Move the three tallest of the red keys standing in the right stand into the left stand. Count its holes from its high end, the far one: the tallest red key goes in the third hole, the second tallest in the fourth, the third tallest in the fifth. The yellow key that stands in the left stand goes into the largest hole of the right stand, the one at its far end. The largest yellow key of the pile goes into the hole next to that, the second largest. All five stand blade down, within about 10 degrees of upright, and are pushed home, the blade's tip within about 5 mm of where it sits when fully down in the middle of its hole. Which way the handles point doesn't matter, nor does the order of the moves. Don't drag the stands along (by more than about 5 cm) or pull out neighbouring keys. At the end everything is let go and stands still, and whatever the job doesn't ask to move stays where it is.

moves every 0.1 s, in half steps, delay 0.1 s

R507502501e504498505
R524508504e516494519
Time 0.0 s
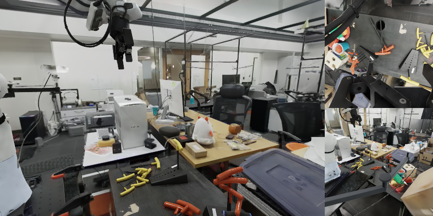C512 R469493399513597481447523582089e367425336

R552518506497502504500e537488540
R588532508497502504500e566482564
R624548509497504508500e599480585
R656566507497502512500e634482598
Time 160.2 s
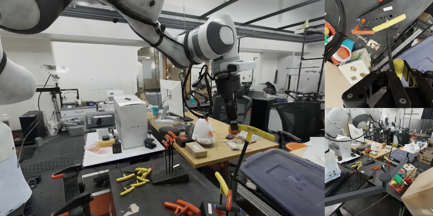C512 R562547377517598491543501590019e450460320

R516574528502496495490
R509576531504498494490
R502578532504500494490
R510552526503500492490e513514514
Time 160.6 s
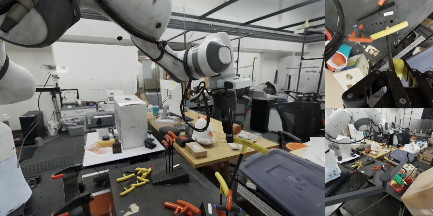C512 R560559380515598492540501592019e453465320

R509552527503502492490e515514517
R510550526501502493490
R509550527500502491490
R514538524500500491490
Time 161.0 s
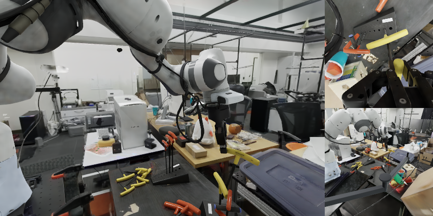C512 R556570383515599492541501591019e454467320

R513532523501500493490
R516526519503500492490
R517522516503502492490
R517518516503502492490
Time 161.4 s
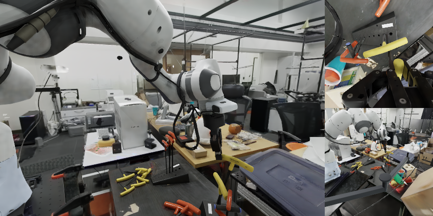C512 R553577385515599492540501591019e455469321

R520512515501500493490
R523508516501500493490
R525506515501500493490
R525506515503500492490
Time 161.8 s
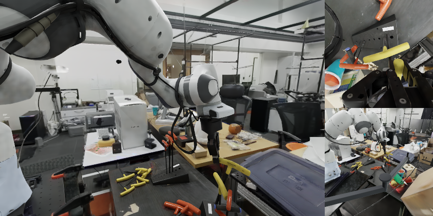C512 R551580385515599492541501591019e455469321

R525508515503500492490
R525508515503500492490
R527504514503500492490
R530498512501500493490
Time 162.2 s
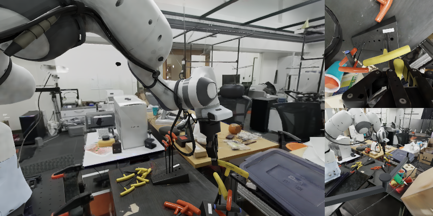C512 R550583385515599492540501591019e456470321

R530494512501500493490
R533492513501500493490
R533492513501500493490
R533492513501500493490
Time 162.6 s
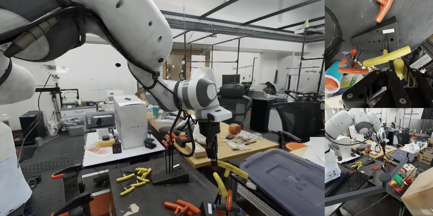C512 R550583385515599492540501591019e456470321

R530492512501502493490
R526494508
R518498505
R509502500
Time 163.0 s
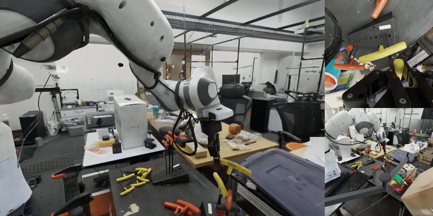C512 R553582387518598492541500591019e456470322

R502504499
hold
hold
hold
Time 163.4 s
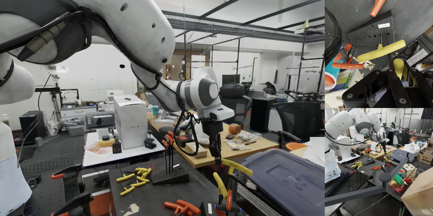C512 R554582387518598492541499591019e457471322

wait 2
R496500502
R496506506
R496508506
R496512506
R498512505
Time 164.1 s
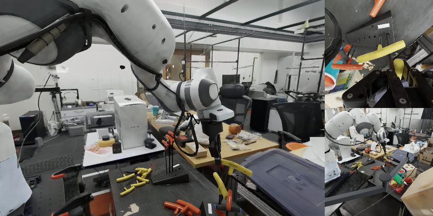C512 R554583387518598493541499591019e457471322

R500512504
R502510504
R504508503
R504508503
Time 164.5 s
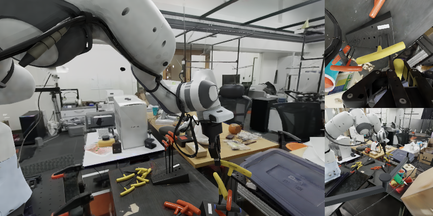C512 R554584387519598493541499591019e457472322

R504508503
R502506504
R502506504
R500506504
R500506504
R500506504
R499504503
hold
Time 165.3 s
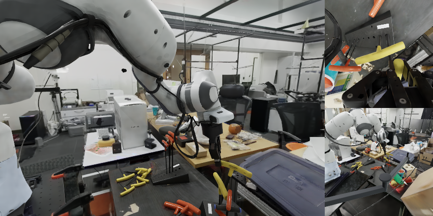C512 R555585388519598492541499591019e458473323

hold
R498496501
R498496501
R498496501
R498496501
R498496501
R498496501
R498496501
R498496501
R498496501
R498496501
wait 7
R491500500498500496490
R485502505497500493490
R477506507494498487490
R470508508495498485490
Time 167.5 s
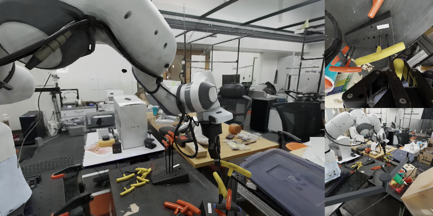C512 R554585389520598492542499591019e458472323

R472508507495498485490
R474508501496498487490
R475506499496498487490
R477506498494498487490
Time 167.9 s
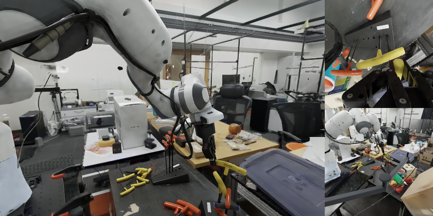C512 R551586391525596490542498591019e457470324

R477506498494498487490
R479506499495498489490
R485506496496498491490
R490504494497498493490
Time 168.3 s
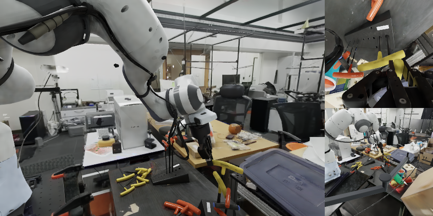C512 R548586392529595489542498591019e456468324

R495504494496498495490
R497502493496496495490
R499502494496496497490
R499502494
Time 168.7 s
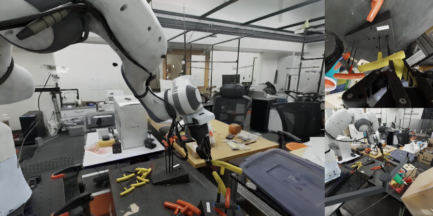C512 R547587392530595489542497591019e456467324

R499502494
R500500496
R502500495
R502498495
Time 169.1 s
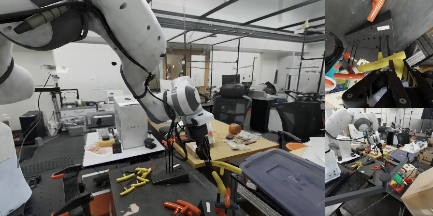C512 R547587391531594489540498592019e455466325

R504498494
R503498496
R503500496
hold
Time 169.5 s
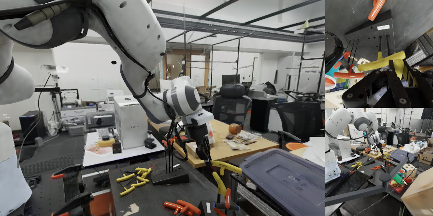C512 R547587391532594488540498592019e455466325

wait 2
R501508502
R500516504
R498526505499502498490
R497534508
R496532511
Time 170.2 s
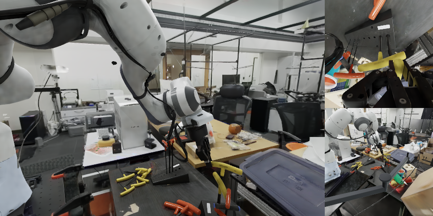C512 R547588390533594487541499591019e455466326

R496532511500500500490
R497532512
R497534512
R497530512
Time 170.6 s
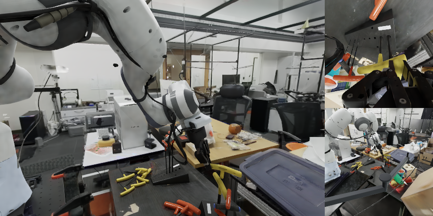C512 R547590390534593485541500591019e456467327

R497532512
R497534512
R495536513
R496532515
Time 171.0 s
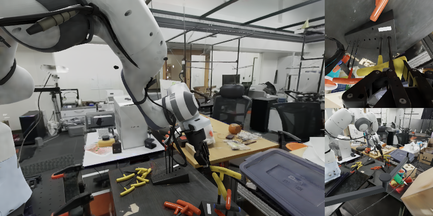C512 R546592390534593484541500591019e457467327

R499528516
R499524516
R499524516505500502490
R499524516505500502490
R499524516506500504490
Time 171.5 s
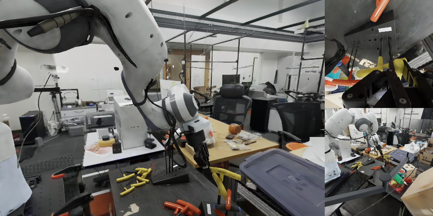C512 R546593390535592484541500591019e457468327

R499520516506498504490
R501514515
R502508513
R502506513
